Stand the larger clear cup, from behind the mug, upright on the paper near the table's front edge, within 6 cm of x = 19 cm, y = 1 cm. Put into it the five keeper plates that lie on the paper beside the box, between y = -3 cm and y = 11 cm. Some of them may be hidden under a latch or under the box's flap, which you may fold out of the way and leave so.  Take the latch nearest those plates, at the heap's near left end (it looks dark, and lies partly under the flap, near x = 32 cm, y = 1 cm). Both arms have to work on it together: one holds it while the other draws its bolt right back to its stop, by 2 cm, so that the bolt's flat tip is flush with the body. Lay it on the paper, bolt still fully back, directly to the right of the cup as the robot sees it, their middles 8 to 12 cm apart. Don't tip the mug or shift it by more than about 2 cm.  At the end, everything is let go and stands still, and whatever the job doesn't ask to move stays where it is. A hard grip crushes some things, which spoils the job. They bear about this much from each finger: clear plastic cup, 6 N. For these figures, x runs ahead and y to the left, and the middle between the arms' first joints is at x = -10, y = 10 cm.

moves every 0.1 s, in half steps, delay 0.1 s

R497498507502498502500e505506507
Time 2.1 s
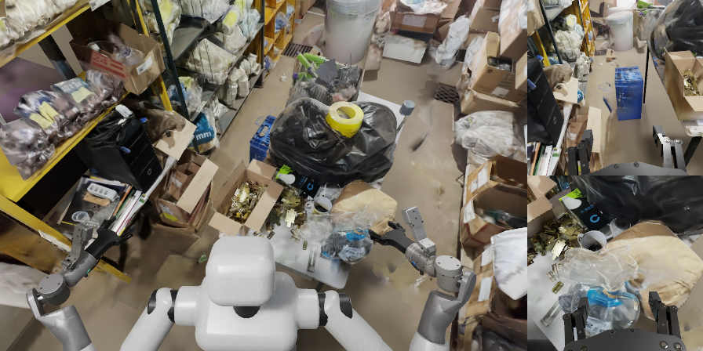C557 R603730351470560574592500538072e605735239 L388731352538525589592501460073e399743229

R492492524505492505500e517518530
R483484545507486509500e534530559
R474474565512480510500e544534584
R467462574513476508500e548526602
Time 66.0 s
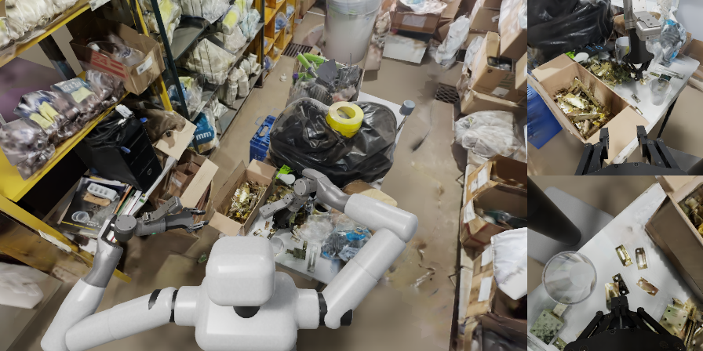C557 R515778367461590478451500587001e597690332 L455740362585540534538500407035e369733267

R502486475506500489499
R504488475508500487499
R502494471510498484499
R502498471511498482499
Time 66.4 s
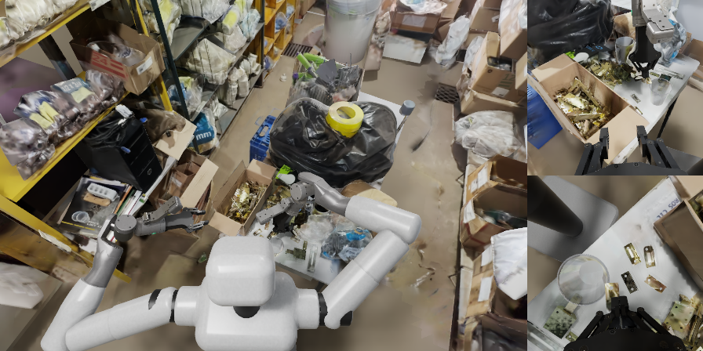C557 R516776363469594483451500587001e597686330 L455740362585540534538500407035e369733267

R502504471511498478499
R502508473513498478499
R502512475515498477499
R500512476513498478499
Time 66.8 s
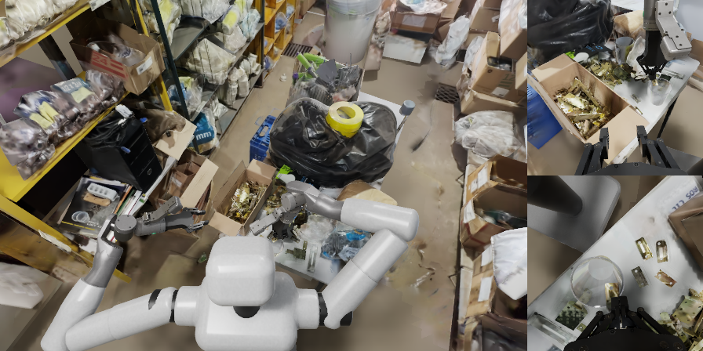C557 R517778357486599493452500588001e592681330 L455740362585540534538500407035e369733267

R498508484508498485499
R498508486506498487499
R498510486510498484499e474492514
R498510484508498485499
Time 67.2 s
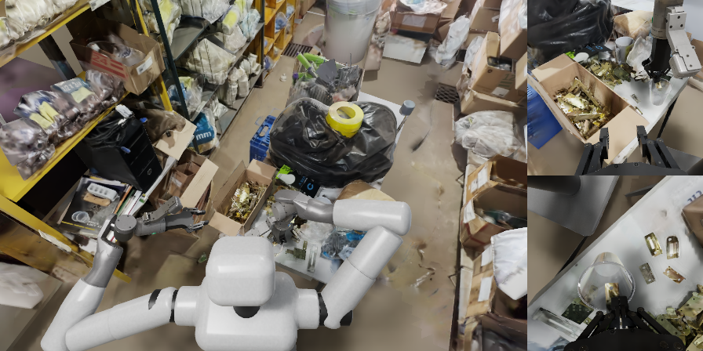C557 R517780355498600499451500587001e586677332 L455740362585540534538500407035e369733267

R496512486506498487499
R498512488506498487499
R498512486506498487499
R498510488506498489499
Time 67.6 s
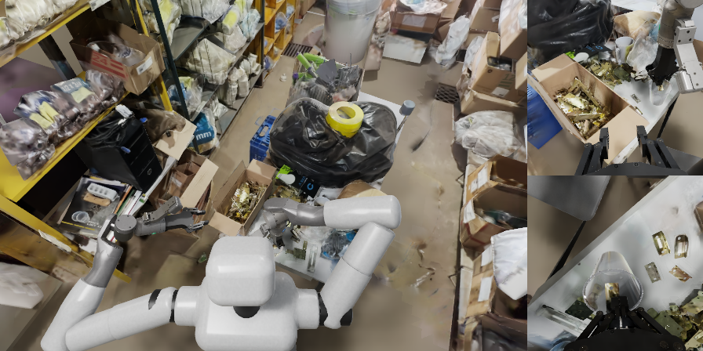C557 R517783353507600504451500587001e581676335 L455740362585540534538500407035e369733267

R499510492505498491499
R499510494503500493499
R499510494503500493499
R499508494503498493499e472488504
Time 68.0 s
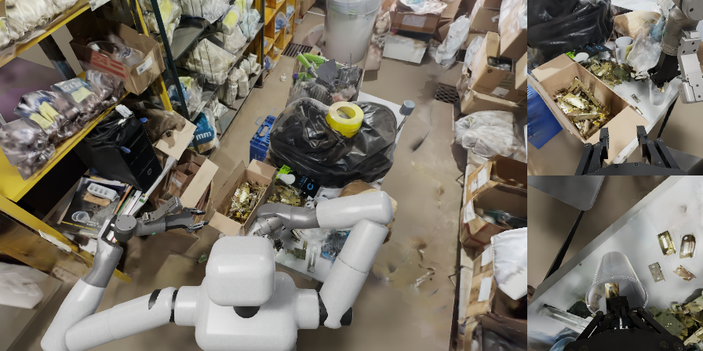C557 R518785352513599507451500587001e576675337 L455740362585540534538500407035e369733267

R497508494503498495499e472486502
R502506498503500495499
R502504498
R500506498
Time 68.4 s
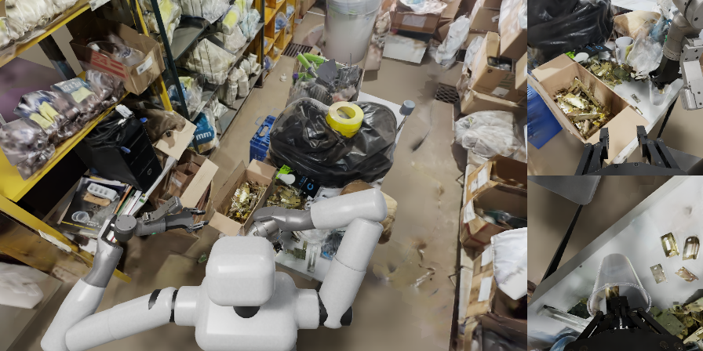C557 R518786352515598509451500587001e573674337 L455740362585540534538500407035e369733267

R500506498
R502506500e486490498
R502508500e483488497
R502506502
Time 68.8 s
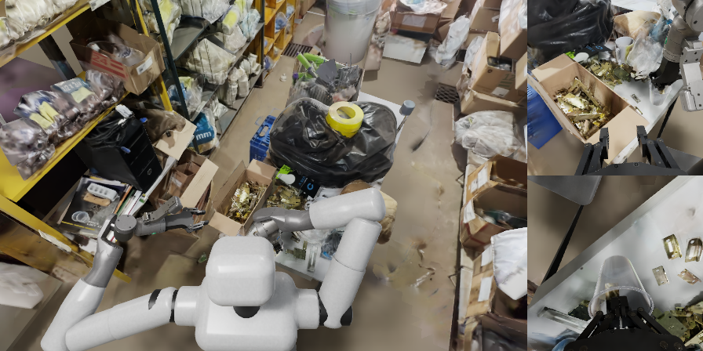C557 R518787352515598509451500587001e572673337 L455740362585540534538500407035e369733267

R500506500
R500506500
R500506498
R500506500
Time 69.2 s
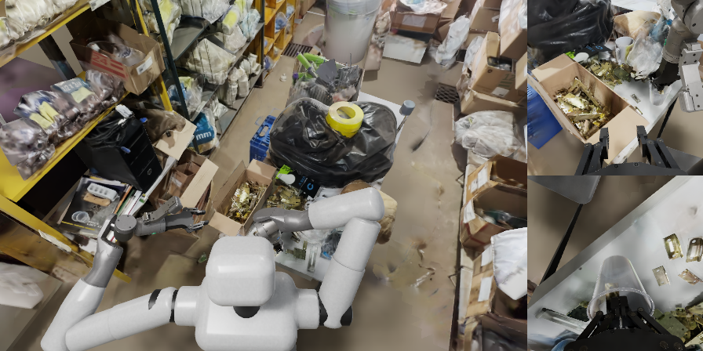C557 R518788352515598509451500587001e571673338 L455740362585540534538500407035e369733267

R500506500
R500504500
Re490496500
Re490494500
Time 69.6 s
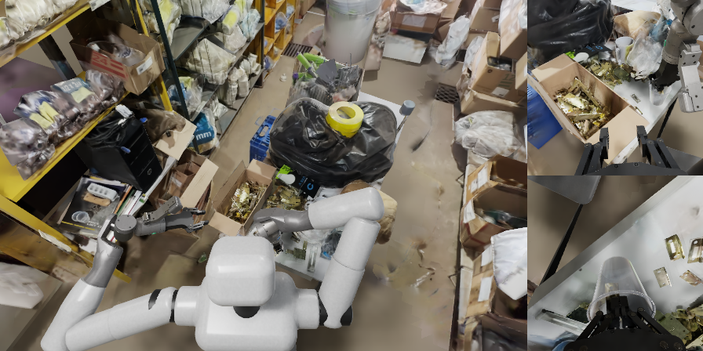C557 R518789352515599508451500587001e571673338 L455740362585540534538500407035e369733267

hold
hold
hold
R498500500500500498514
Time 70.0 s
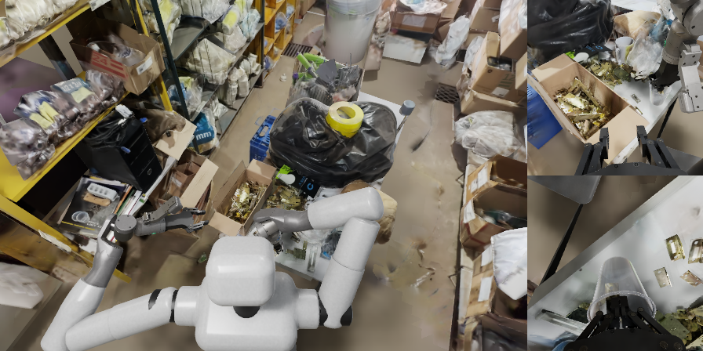C557 R518789352515598509451500587001e570673338 L455740362585540534538500407035e369733267

R498500500500500498506
hold
hold
hold
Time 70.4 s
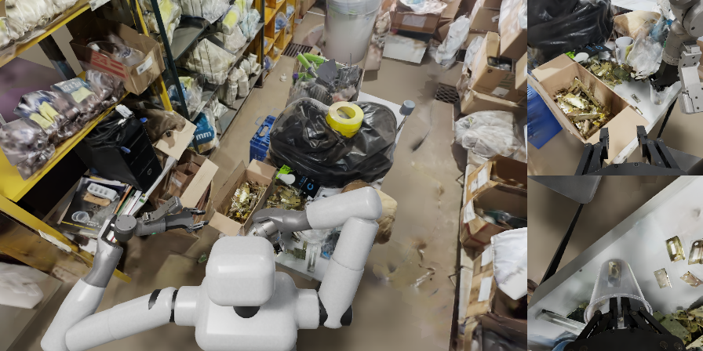C557 R518789352516598508451500587004e569672338 L455740362585540534538500407035e369733267

hold
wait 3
R498488500
R498478498
R494472499
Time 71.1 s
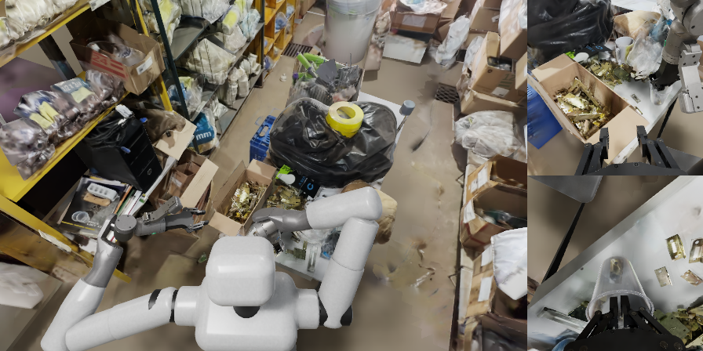C557 R518787351517598508451501587004e569671336 L455740362585540534538500407035e369733267

R493470497
R494470499
R494472501
R493474507
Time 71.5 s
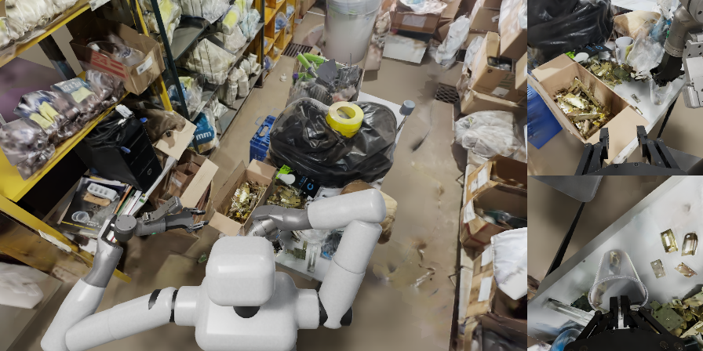C557 R517781351517598508451501587004e570668333 L455740362585540534538500407035e369733267

R494474515
R498478523
R500482524
R501490516
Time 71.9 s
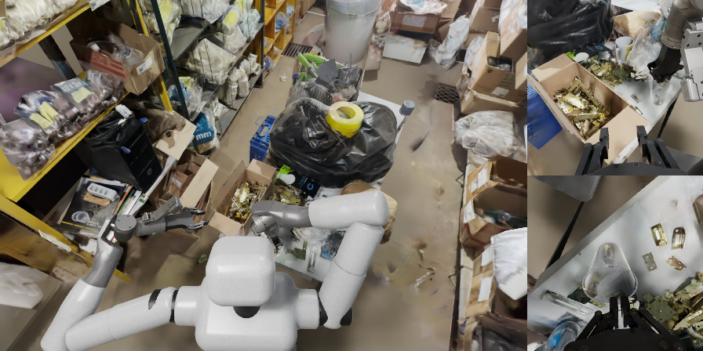C557 R517776355516598508451501587004e570666331 L455740362585540534538500407035e369733267

R499496506
hold
hold
R496502503498498502500e504502501
R485506506493496509500e507510507
